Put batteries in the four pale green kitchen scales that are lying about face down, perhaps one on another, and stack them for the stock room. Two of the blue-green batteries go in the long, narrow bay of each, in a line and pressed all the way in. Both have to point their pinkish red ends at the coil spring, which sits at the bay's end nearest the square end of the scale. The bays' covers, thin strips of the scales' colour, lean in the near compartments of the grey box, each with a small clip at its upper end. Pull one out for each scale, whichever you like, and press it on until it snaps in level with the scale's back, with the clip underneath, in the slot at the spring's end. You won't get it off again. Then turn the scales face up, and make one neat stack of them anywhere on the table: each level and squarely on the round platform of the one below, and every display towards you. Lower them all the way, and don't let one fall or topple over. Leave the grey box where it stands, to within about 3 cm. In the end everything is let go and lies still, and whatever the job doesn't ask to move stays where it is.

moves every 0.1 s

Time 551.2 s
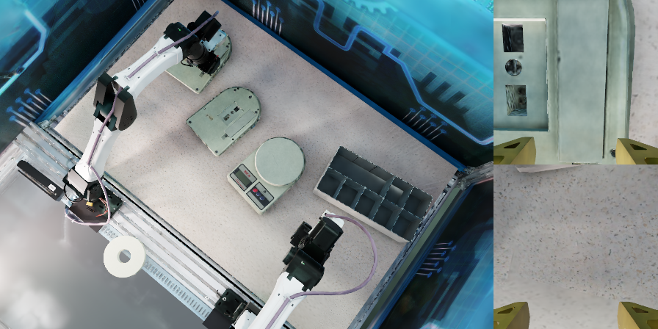C578 R544784263527592529578496437043 L466803400516596523580501440041

L496484491
L496491491497501501500
L496493492
L498492494
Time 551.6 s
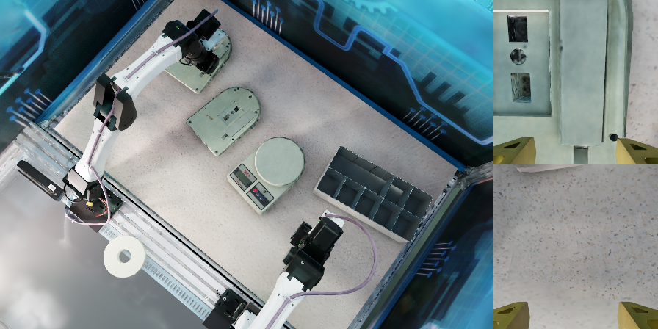C578 R544784263527592529578496437043 L465802399515597521580501440041

L500493495
L500493496
L501493496
L501493497
L501493498
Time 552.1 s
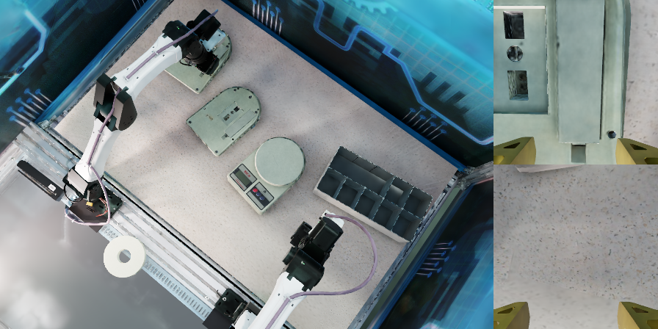C578 R544784263527592529578496437043 L465802399515597520580500440041

L500493499
L500493500
L500493500
L500493500
L500493501
L500493501
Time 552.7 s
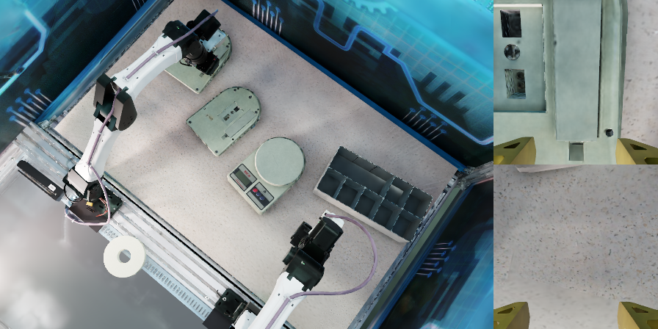C578 R544784263527592529578496437043 L465802398515597520580500440041

L500494501
L500496501
L500498501
hold
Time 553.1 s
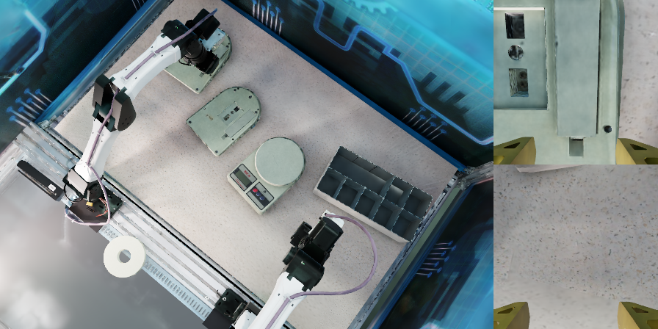C578 R544784263527592529578496437043 L465800398516597521580500440041

hold
hold
L504506505501500499476
L508511511501500498476
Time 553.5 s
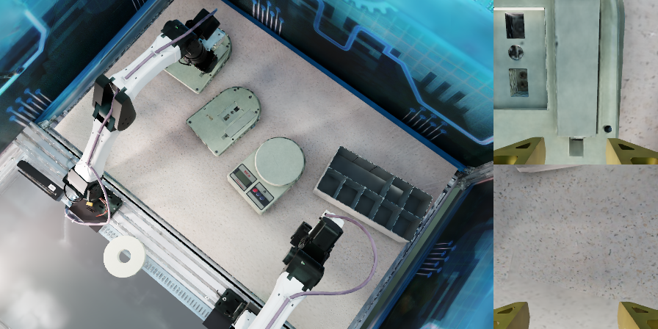C578 R544784263527592529578496437043 L466800398516596521580500440024

L511517514502500498479
L515523518502500497491
L511537514499500500500
L507545510497500502500
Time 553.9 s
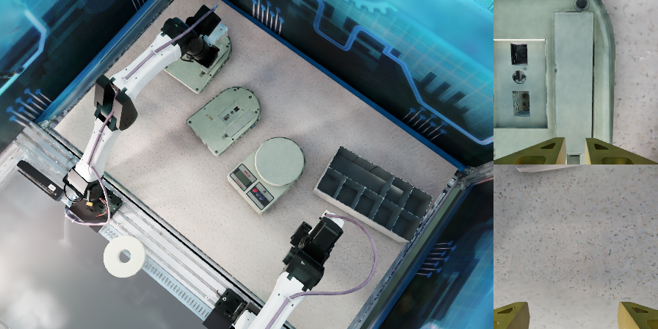C578 R544784263527592529578496437043 L468798401520595524580499440009

L504547506495500504500
L503544504496500504500
L500543502495500504500
L496544498494500505500
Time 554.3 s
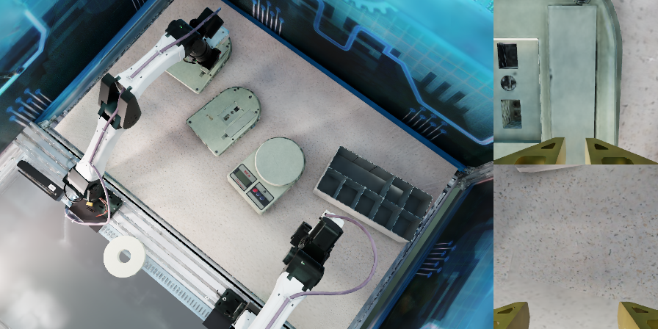C578 R544784263527592529578496437043 L469803402518596522580499440009

L494546496493500506500
L493549494492500507500
L492552493491500508500
L492550493491500508500
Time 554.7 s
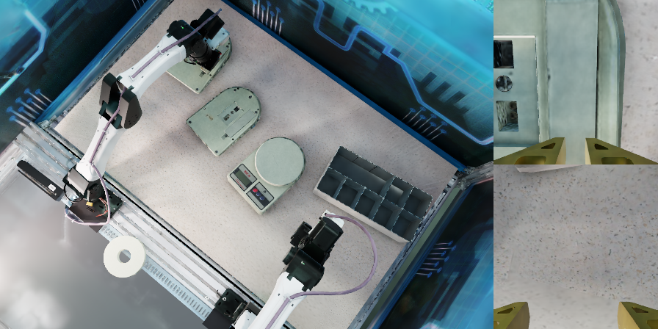C578 R544784263527592529578496437043 L469806402517596521580499440009

L491548492491500507500
L491544491491500507500
L490543490491500507500
L490545489491500508500
L489546489491500508500
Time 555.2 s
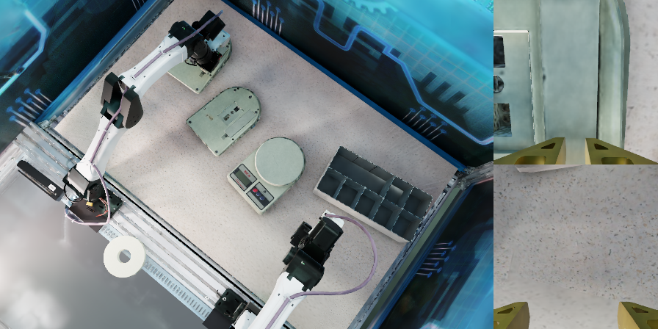C578 R544784263527592529578496437043 L469808401516597519580499439009

L489546490491500508500
L489544491491500508500
L490542491492500507500
L491540492492500507500
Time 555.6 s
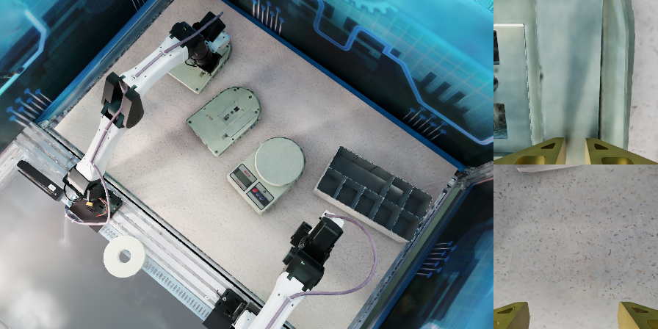C578 R544784263527592529578496437043 L468809401515597518579499439009

L491539492493500507500
L492537492493500506500
L492534492493500506500
L492533492493500506500
L492532492494500506500
L496515495497500502500
L498497498501500499500
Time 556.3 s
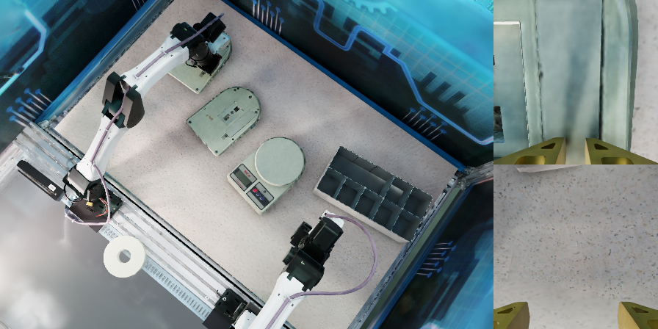C578 R544784263527592529578496437043 L468811401515597518579499439009

L501481502505500496500
L505464505508500493500
L503454504508497492500
L501445503508495491500
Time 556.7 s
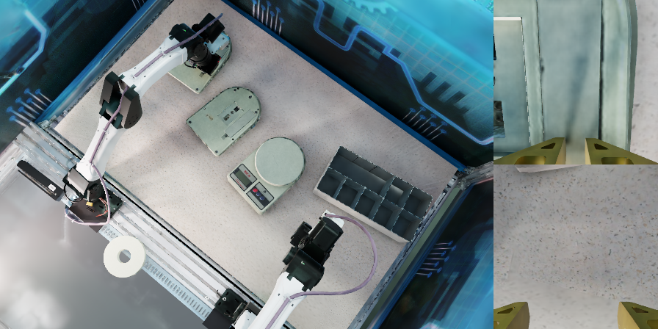C578 R544784263527592529578496437043 L468809400516597519579499439009

L495445500509490488511
L491450498510487486511
L494459501504466481506
L503463512501447476500
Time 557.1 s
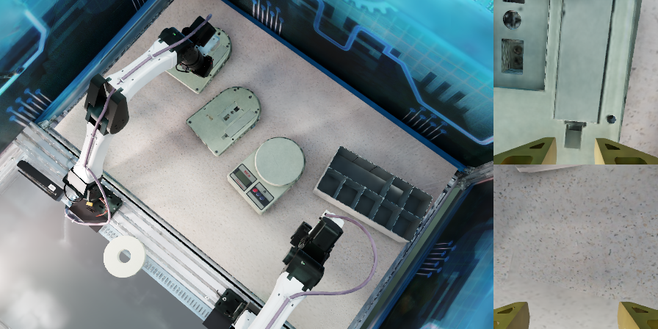C578 R544784263527592529578496437043 L463803396517596521588494453019

L509467518496431472500
L507471515492424471500
L496471508496436472511
L487470503501450473511
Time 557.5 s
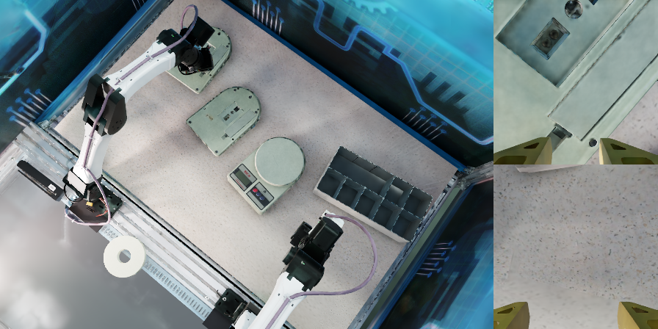C578 R544784263527592529578496437043 L462805395518595524596478514026

L479467499507461474517
L483458506512467472512
L487456510515470471517
L489459511516472471511
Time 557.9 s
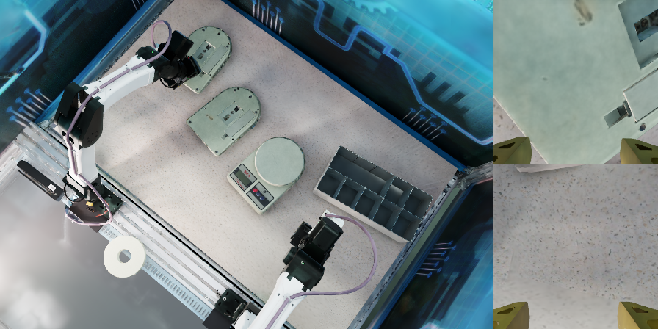C578 R544784263527592529578496437043 L451804389524592531583464543048

L497464514514480477506
L498469515513482478509
L500472516513484478509
L495477511512484479505
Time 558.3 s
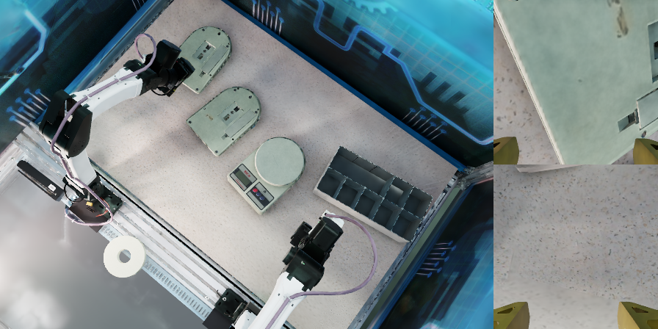C578 R544784263527592529578496437043 L447805388529587539570453554059

L500472513512488482500
L505469517513489483500
L507470518512490483500
L505473516511490484500
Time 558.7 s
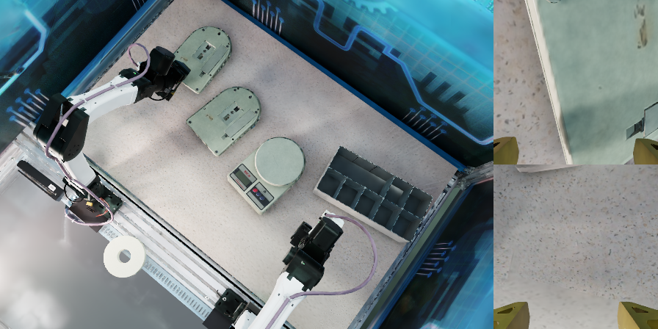C578 R544784263527592529578496437043 L445807387532584544561446558060

L504475515511491485500
L504475515511491485500
L504474515511491485500
L504472515511492486500
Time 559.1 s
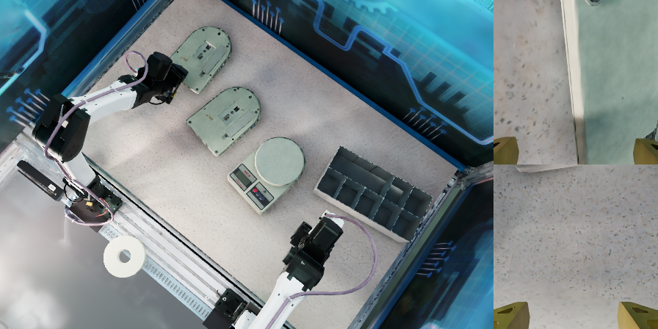C578 R544784263527592529578496437043 L444810387534582546554443562060

L505468516511494488500
L506466517511495489500
L507466517511496490500
L506467515510496491500
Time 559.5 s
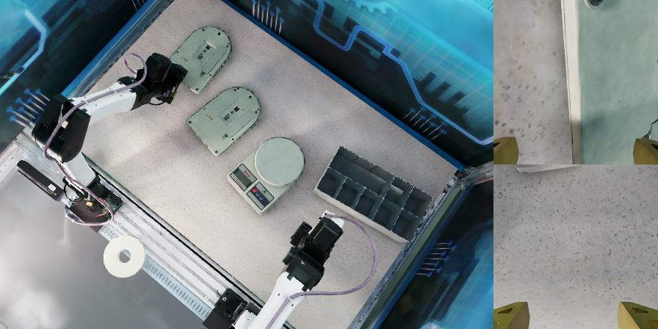C578 R544784263527592529578496437043 L444810387536580548551440562060

L505468514509497492500
L504472512508497493500
L503482509506498495500
L502493505503499498500
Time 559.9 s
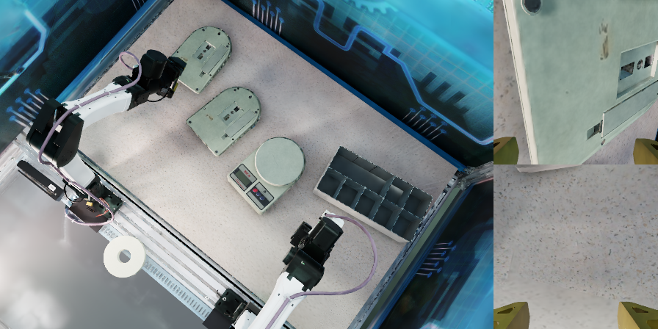C578 R544784263527592529578496437043 L446802390540574555545432558060

hold
L500502500
L499502499
L499502499
L499502499
L499502499
L499502499
L499502499
L499502499
L500502499
L499502500
L499502499
L499502499
L500502500
L499502499
L499502500
L499502500
L499511500
L498520501
L497529502500499501500
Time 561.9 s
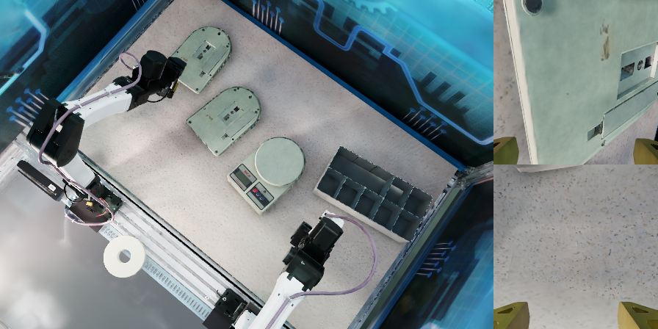C578 R544784263527592529578496437043 L445804390540574555545433559060

L498532504
L500523505
L502509507503499498500
L503500508504499498500
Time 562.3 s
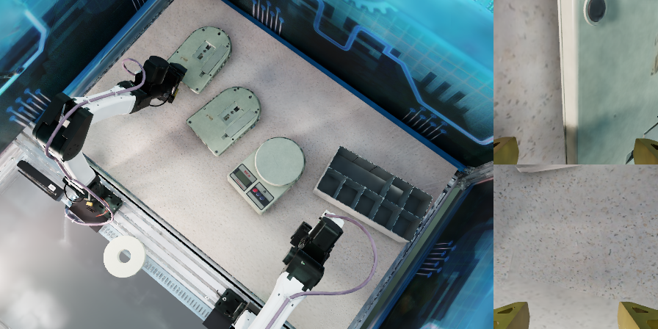C578 R544784263527592529578496437043 L445811390539575553545434560060

L505500511503499498500
L506504513
L508505515
L510502517
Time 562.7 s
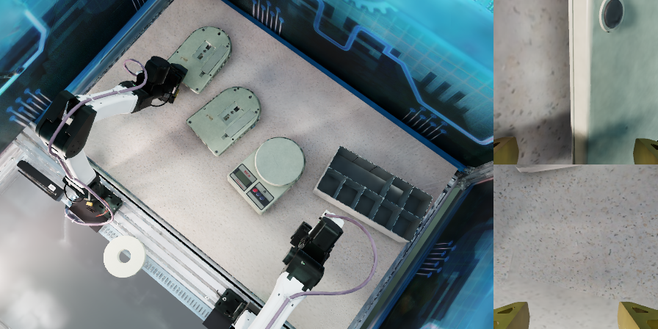C578 R544784263527592529578496437043 L445814390538576553546435561060

L512495520504499498500
L511495519504499498500
L511496518504499498500
L511496518503499498500
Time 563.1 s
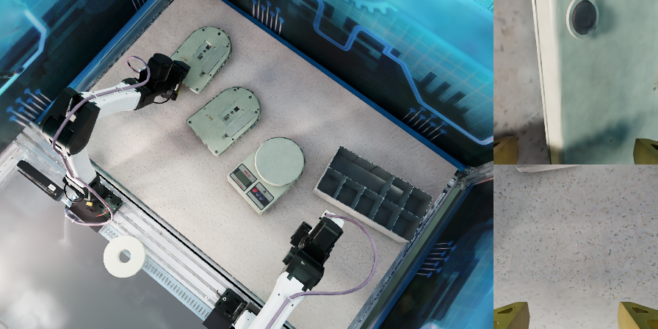C578 R544784263527592529578496437043 L447814393538576553545434560060

L510496516503499498500
L508496514503499498500
L506497511503499499500
L505497510503499499500
L505496510503499499500
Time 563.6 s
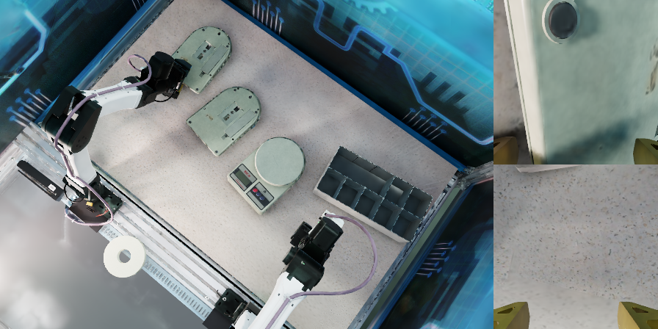C578 R544784263527592529578496437043 L448814394538575554545434560060

L505497510503499499500
L505497509
L503497506
L502497504
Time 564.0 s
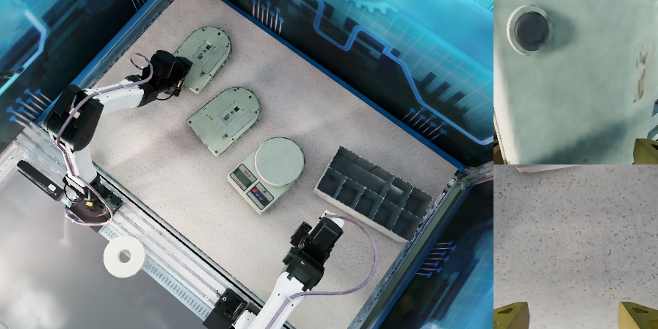C578 R544784263527592529578496437043 L449814396538574555545433559060

L501497502
L501498501
hold
hold
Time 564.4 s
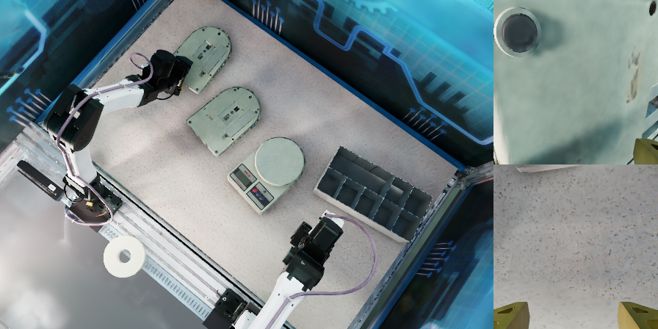C578 R544784263527592529578496437043 L449813397538573556544432559060

hold
L503489504506500495495
L506478508512500490495
L505474506515500488492
L505469505517500487495
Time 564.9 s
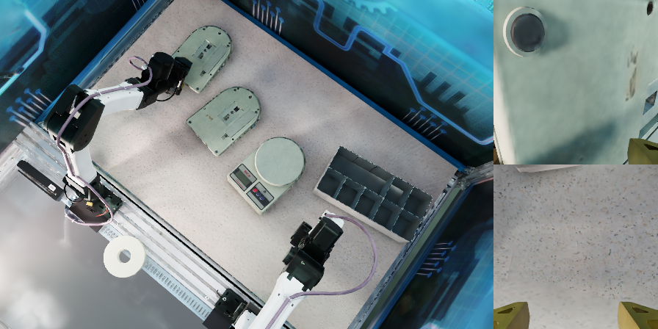C578 R544784263527592529578496437043 L449813397541569560542428555052

L504463505518500486491
L503458504519500485493
L503455504520500484489
L504453504521500484493
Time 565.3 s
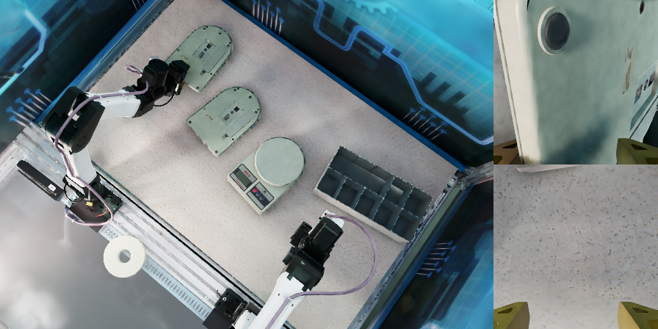C578 R544784263527592529578496437043 L449811396546559566536419547040

L504454505521500483489
L504453505522500483492
L505455506518500485495
L505459506515500488500
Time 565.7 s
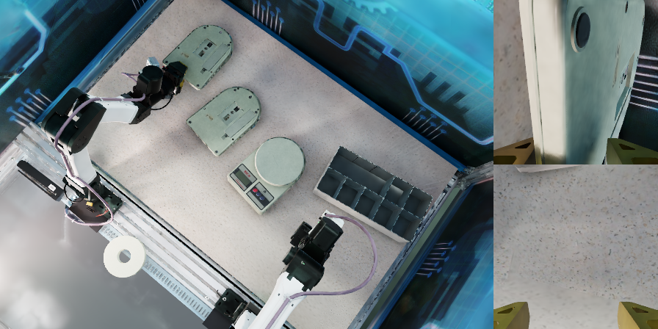C578 R544784263527592529578496437043 L449807397550547572529412538031

L504464505512500490500
L502470503509500492500
L501474501508500493500
L501476500507500494500
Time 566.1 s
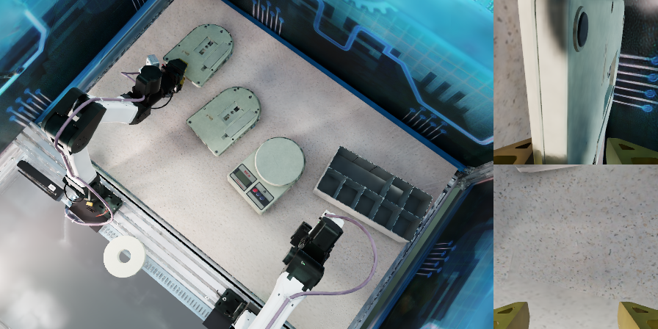C578 R544784263527592529578496437043 L449804397552542574526409534031

L500478500506500495500
L501482500504501496500
L501489500503501498500
L500497500
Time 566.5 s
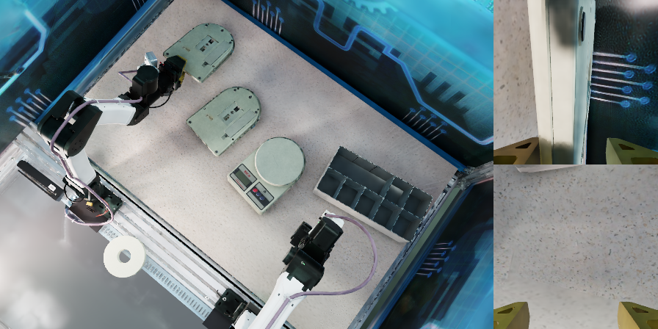C578 R544784263527592529578496437043 L450798398554536577522407529031

L499503499
L500503499
L500502499
L500502499
L500502499
L500502499
L501502499
L500502499
L500502499
L501502499
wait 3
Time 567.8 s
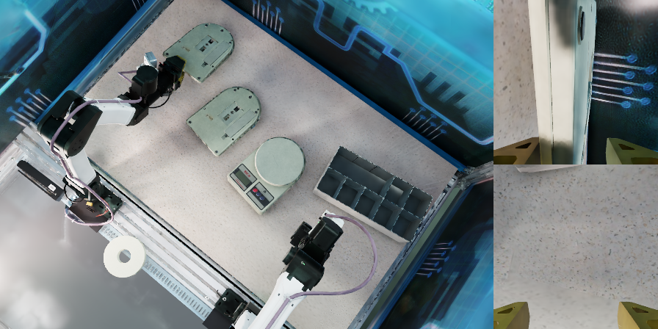C578 R544784263527592529578496437043 L449798398553536577522407529031

L500501500499500500470
L500501500499500500470
L500501500499500500485
L500501500499500500485
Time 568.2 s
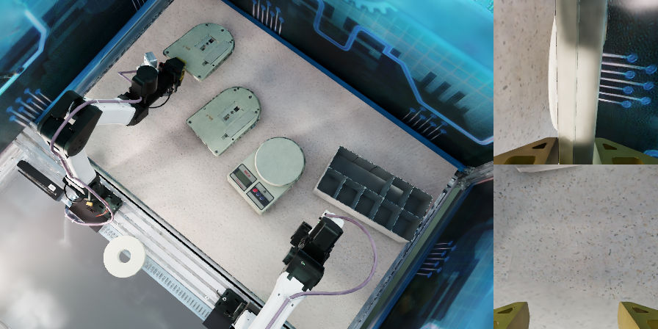C578 R544784263527592529578496437043 L449798398553536576522407529016

L500501500499500500485
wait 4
L500478497504500498490
L499455494510501496490
L505437488516503498490
L512421487524505499490
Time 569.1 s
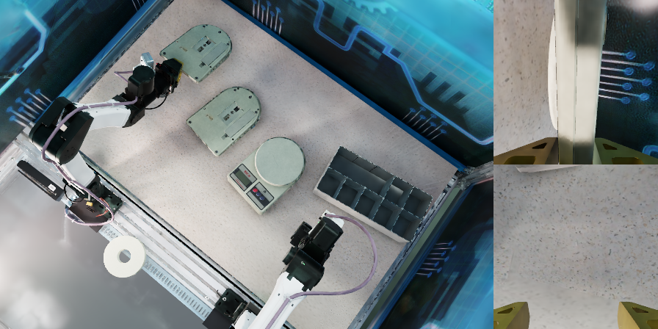C578 R544784263527592529578496437043 L448793395554537576525407528016

L514429494524504497490
L520433492525505501490
L522437492526505506490
L523439491524505510490
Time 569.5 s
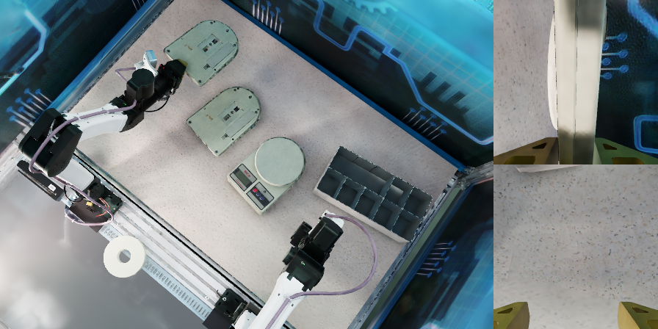C578 R544784263527592529578496437043 L453785389558532574535407513016

L524433492523505511490
L524428496523504510490
L522427498523503509490
L520432497521503509490
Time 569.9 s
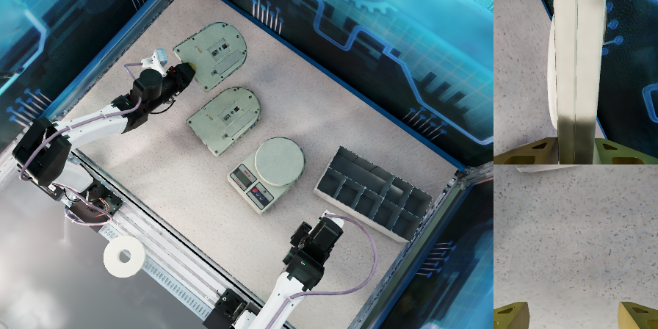C578 R544784263527592529578496437043 L460776383560535572551414499016

L518437495518503509490
L517441495516503509490
L516441495516503509490
L516441495515503508490
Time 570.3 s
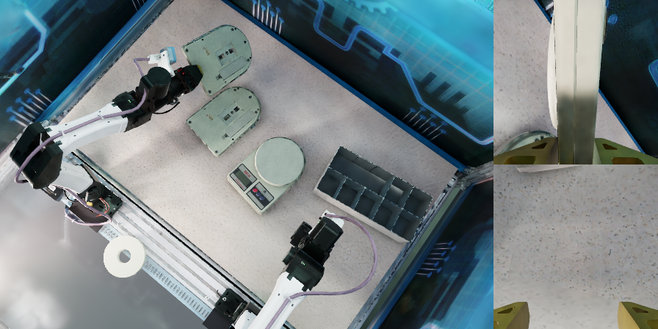C578 R544784262527592529578496437043 L465771379560542569564424490016

L515440494515504507490
L514440494514504507490
L514440494514504507490
L514442493513504506490
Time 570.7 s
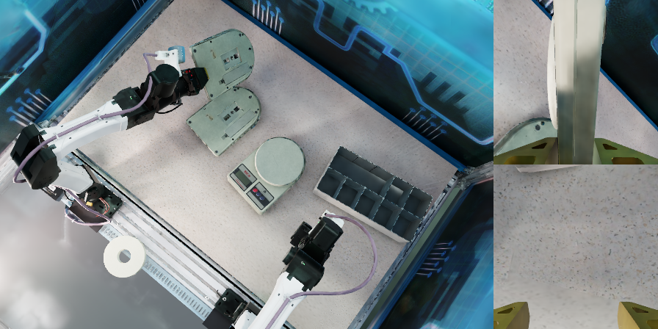C578 R544784262527592529578496437043 L469765374559548565574435482016

L514444493512504506490
L514449493511504507490
L514454494511504508490
L515460494510505509490
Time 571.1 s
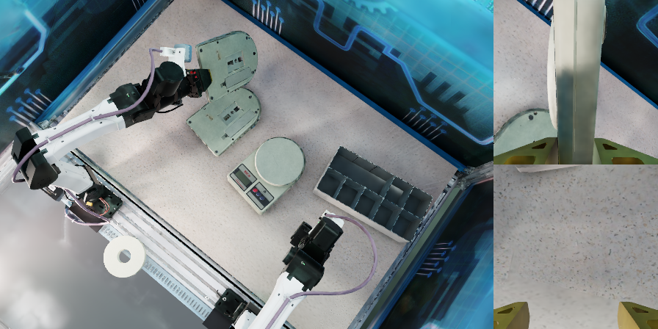C578 R544784262527592529578496437043 L472755369559552561578444473016

L516468495509505511490
L517474495508505512490
L517477493507506513490
L516478492508507513490
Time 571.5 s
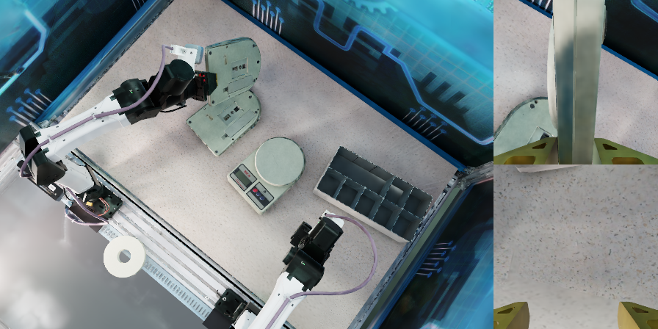C578 R544784262527592529578496437043 L476751364557560556582456464016

L516477492508507513490
L516478491509508513490
L517479490509509514490
L517482488509511514490
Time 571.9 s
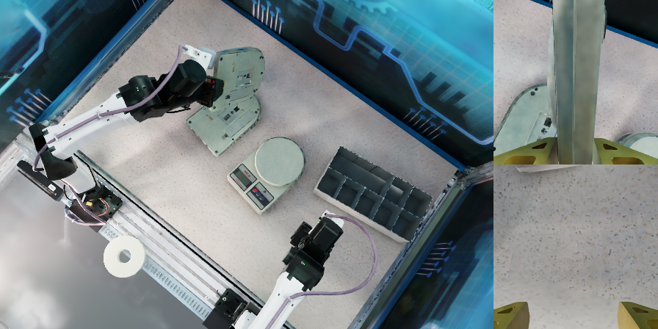C578 R544784262527592529578496437043 L481747359554567551583469453016

L517484486509512515490
L518487483511514516490
L518489481512516517490
L518491479514517516490
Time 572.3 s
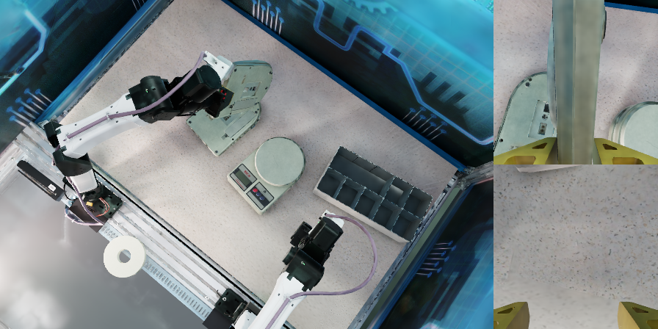C578 R544784263527592529578496437043 L486744350551574544576484438016

L517492478516518515490
L516493478519518513490
L516493479521519511490
L517492481523518508490
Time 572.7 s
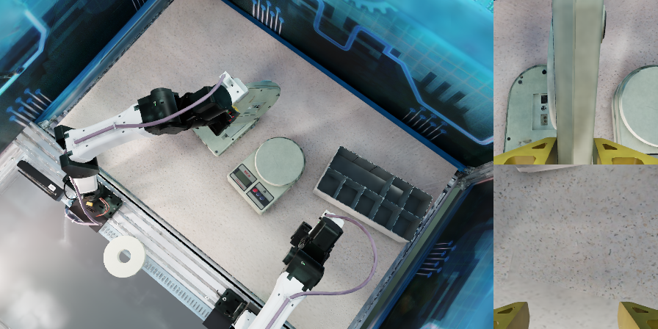C578 R544784263527592529578496437043 L489745339551576540561501421016

L519492482525517506490
L519493484527516503490
L519492484528516500490
L516484486529514496490
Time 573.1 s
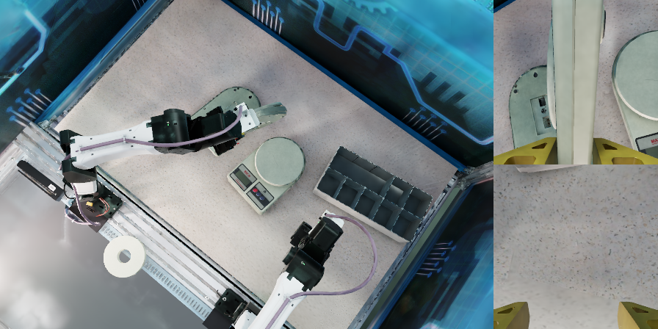C578 R544784262527592529578496437043 L493753330550577541539522411016

L516471489530513490490
L516464492530510486490
L516463494529509485490
L516466496528507485490
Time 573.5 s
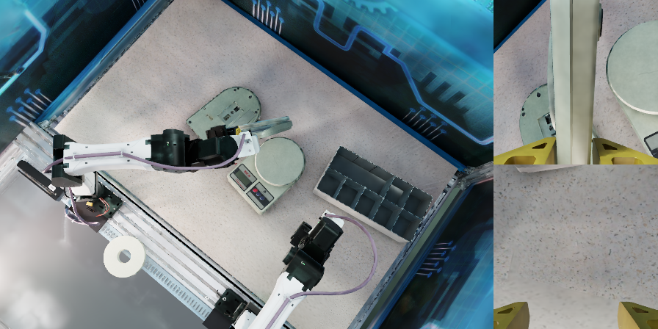C578 R544784262527592529578496437043 L495755323557568545522540411016

L516470496527506486490
L515473496526504486490
L514472496525503486490
L513471496525503485490
